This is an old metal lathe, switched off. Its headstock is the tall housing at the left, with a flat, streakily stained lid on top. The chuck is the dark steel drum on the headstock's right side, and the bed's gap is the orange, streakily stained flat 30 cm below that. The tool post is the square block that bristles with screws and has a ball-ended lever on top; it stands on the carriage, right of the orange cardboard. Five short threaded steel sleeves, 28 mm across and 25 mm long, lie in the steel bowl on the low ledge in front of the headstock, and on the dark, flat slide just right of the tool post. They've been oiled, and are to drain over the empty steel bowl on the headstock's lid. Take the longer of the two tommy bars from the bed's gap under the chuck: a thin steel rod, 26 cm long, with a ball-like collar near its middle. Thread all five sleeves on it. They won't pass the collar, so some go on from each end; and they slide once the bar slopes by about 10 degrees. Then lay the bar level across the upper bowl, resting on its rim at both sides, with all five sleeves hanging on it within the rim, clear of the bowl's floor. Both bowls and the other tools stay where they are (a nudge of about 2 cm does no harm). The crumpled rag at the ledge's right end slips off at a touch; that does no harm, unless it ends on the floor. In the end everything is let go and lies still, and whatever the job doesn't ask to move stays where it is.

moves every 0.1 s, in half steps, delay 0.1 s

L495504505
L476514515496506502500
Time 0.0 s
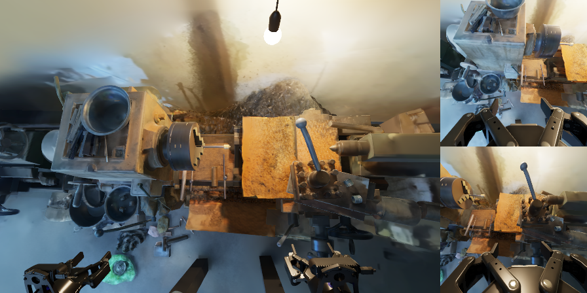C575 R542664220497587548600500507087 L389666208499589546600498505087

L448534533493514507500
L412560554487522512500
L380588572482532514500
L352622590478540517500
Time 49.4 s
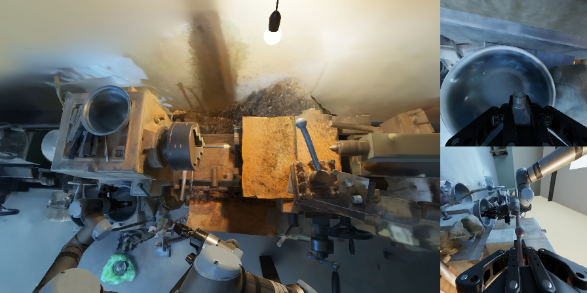C575 R417735222409504541500401510011 L338792238514599502599486510029

L523416473503532506490
L535384461505546507490
L547358445505558507490
L560338432505570509490
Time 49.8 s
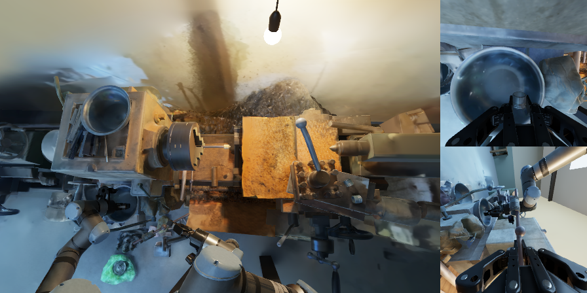C575 R417735222409504541500401510011 L340781234512599501599488495029

L572328416505580509490
L584326402506586511490
L595330391504590512490
L604342382504592512490
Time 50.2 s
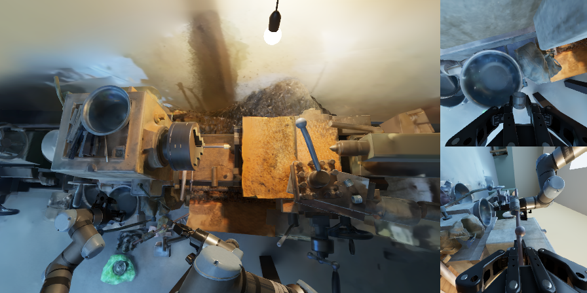C575 R417735222409504541500401510011 L349760224507600500593493463029

L607356377502590512490
L609376375501588510490
L605396379501582510490
L596418387499576508490
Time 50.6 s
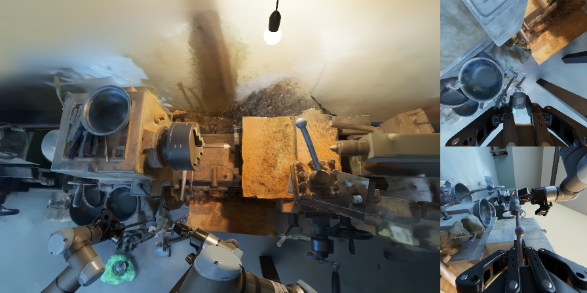C575 R417735222409504541500401510011 L361742210503600500573498432029

L586438400499566508490
L570456418499554506490
L553470439499540504490
L535484461498526502490
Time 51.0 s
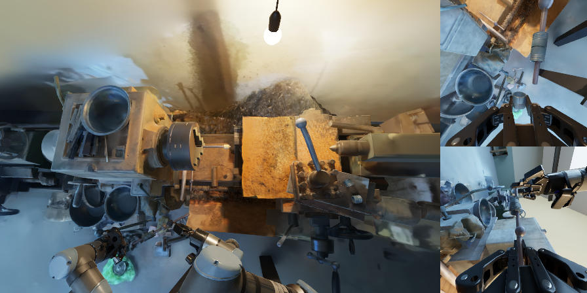C575 R417735222409504541500401510011 L371735199499600499553500415029

L521492477498516502490
L511498489500508500490
L505500495
L504500498
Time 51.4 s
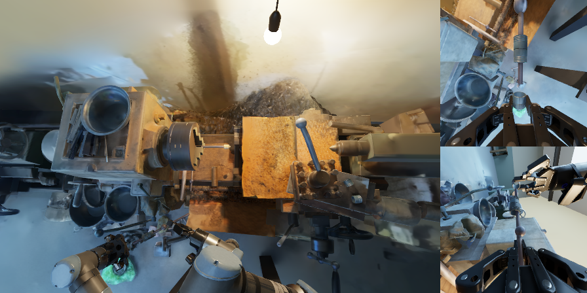C575 R417735222409504541500401510011 L373733196498600499547500412029

hold
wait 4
L511504505
L521506509
L530506516
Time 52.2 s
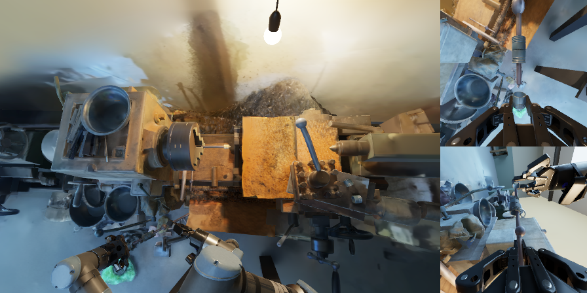C575 R417735222409504541500401510011 L374734196499600499547500412029

L537504521
L541502523
L544502525
L544500525
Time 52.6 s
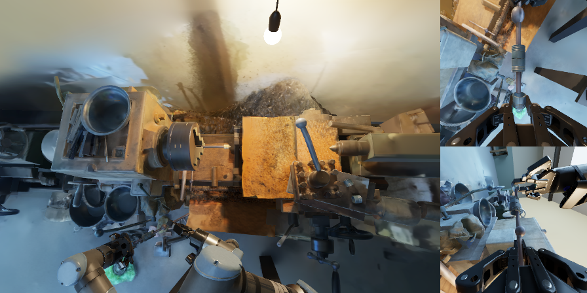C575 R417735222409504541500401510011 L379734198499600499547500412029

L544500525
L544500525
L533500520
L533498522
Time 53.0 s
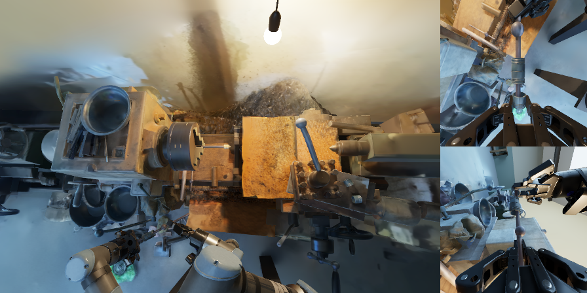C575 R417735222409504541500401510011 L384734201499600499547500412029

L533498522
L537498523
L540500525
L542500525
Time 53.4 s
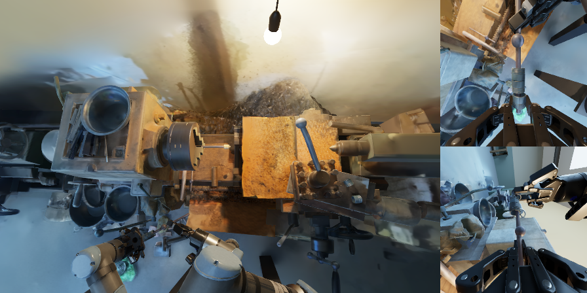C575 R417735222409504541500401510011 L388734203499600499547500412029

L544500525
L544500525
L535500522
L526500517
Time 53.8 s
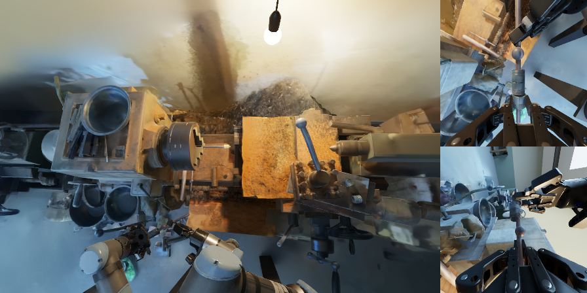C575 R417735222409504541500401510011 L393735206499600499547500412029

L518502512
L511504509
L509504507
L505504505502498500514
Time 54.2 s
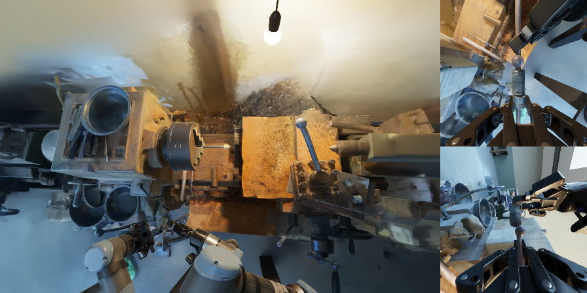C575 R417735222409504541500401510011 L395735207499600499547500412029

L503502506500498500514
L502502504500498500514
L502502502500500500514
L500500502500500500512
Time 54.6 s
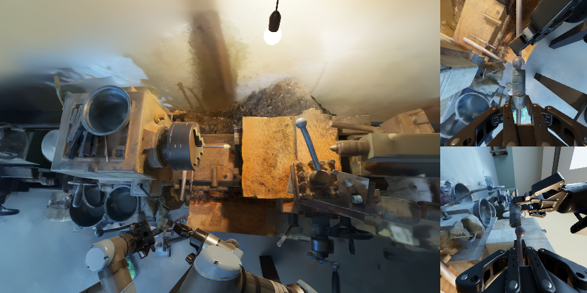C575 R417735222409504541500401510011 L396735207499600499548500412043

hold
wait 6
L511500505501500496500
L522500511503500494500
L532500516505500489500
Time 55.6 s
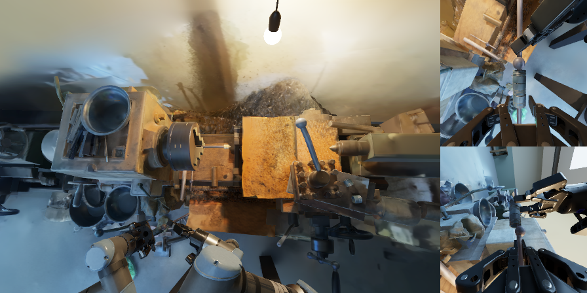C575 R417735222409504541500401510011 L396735208500600500547500412043

L541502521506500487500
L543502521506500487500
L543502521506500487500
L539500521507500489500
